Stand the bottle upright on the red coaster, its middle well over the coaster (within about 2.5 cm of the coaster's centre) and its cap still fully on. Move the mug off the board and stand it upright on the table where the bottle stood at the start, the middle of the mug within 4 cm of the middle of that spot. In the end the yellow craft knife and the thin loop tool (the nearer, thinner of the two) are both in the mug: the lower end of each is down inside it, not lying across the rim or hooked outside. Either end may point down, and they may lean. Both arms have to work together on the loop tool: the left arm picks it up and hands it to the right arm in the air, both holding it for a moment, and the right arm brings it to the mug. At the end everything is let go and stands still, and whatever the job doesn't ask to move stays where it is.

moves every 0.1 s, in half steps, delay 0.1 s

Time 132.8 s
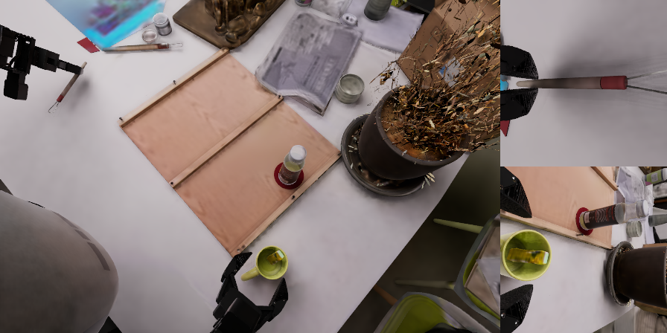C570 R513671252549557566580501440078e454588140 L358692405516590540406502535011e316577324

R455446572520486501476 L574436466482480488490
R451438580523484501490 L582428467481478487490
R450440579521484502500 L584428466480478485490
R451438580523484501500 L584428466480478485490
R452438582523484501500 L585428468480476485490
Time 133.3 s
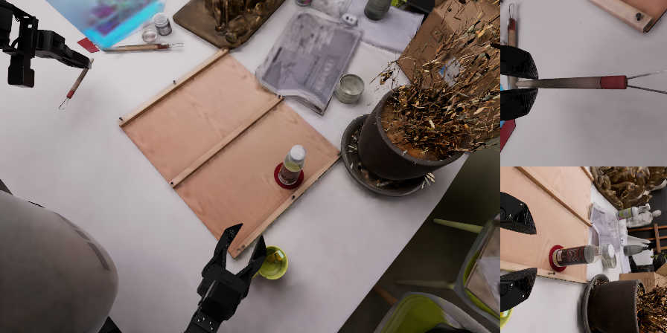C570 R501655273538543582588512453046e456593142 L377674395519595525402517510011e316574325

R453440579522484500500 L584430466481476487490
R451438580522484500500 L582428467481478487490
R451438580523484501500 L583428465481478487490
R451438580523484501500 L579428467479476488490
R451438580523486501500 L581430463479478488490
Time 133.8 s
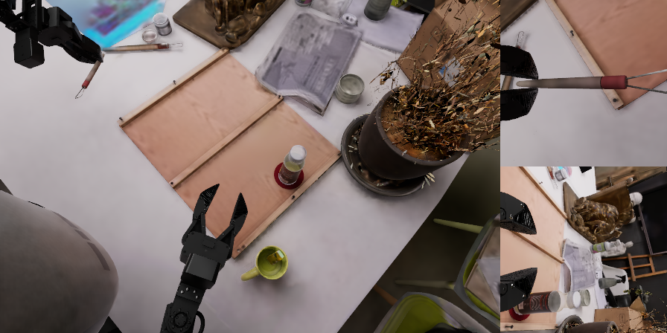C570 R489640293525526593593520469046e460604148 L398657385527596511406528482011e318571327

R451438580523486501500 L580432464480478489490
R451440580523484501500 L579432460479478488490
R453440579522484500500 L577430461479478488490e515458521
R453440579522484500500 L577432461480478489490
R451440580523484501500 L579432460482478488490
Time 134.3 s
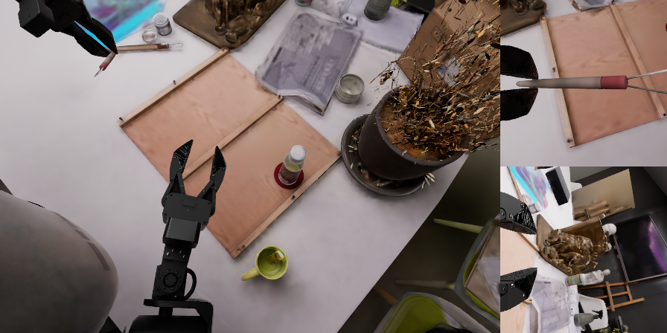C570 R476624313512507599596525487046e462617162 L418639376536593499417532455011e322561333

R451440580523484501500 L579432460480478489490
R452440578522484500500 L580430461479478488490e536422524
R452440578522484500500 L580428464482478488490e538422520
R451442580520484501500e528540590 L573434464482476491490
R453440579520486501500e538534593 L573434461480478489490
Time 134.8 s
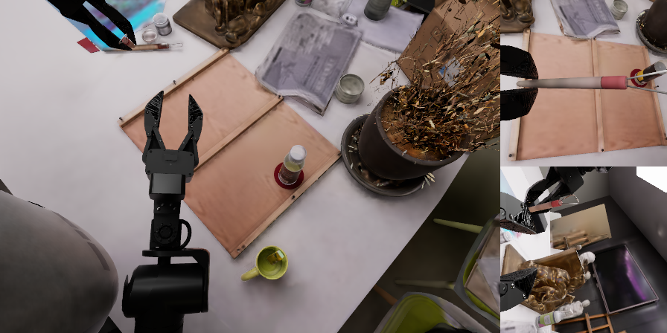C570 R465611330499490600596527504046e464628179 L436624367547588491432530433011e329547338

R453440576522486500500 L573434461482480488490
R460452562517488500500 L560448471487484492490
R470466548513490501500e531510562 L547460477489488495490
R486482525507494500500e531504534 L525482487493494497490
R494498509 L506496498
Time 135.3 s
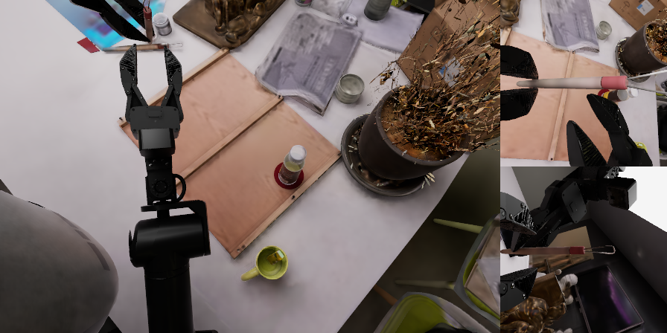C570 R456599346489476596595526517046e469634197 L451610359556582487446524419011e336537340

hold
hold
hold
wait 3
R505484507
R510468515
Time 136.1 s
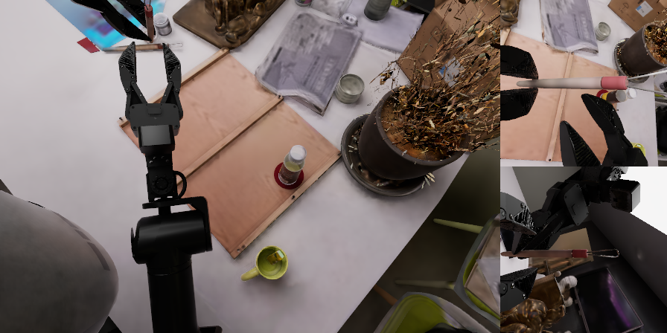C570 R455599346488476596595525518046e472634199 L451610359556582487446524419011e337537340

R515448519
R516446520e548496537
R517448517e557494536
R510454515
R503470508503500500460
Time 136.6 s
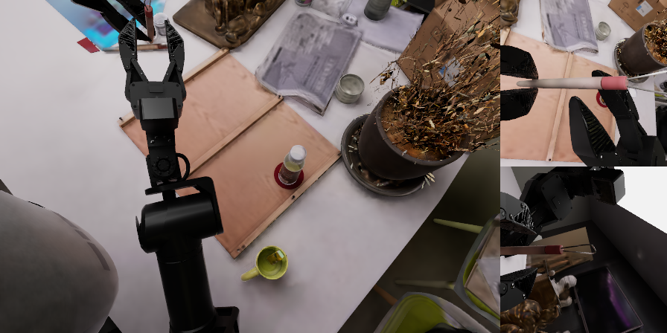C570 R458589351488476596595525518046e479633207 L451610359556582487446524419011e337537340

R504484502503502500460
R503496500500502500464e511498502
R502498499500500500484e511498502
R500496500500500500489
R500496500501500502489
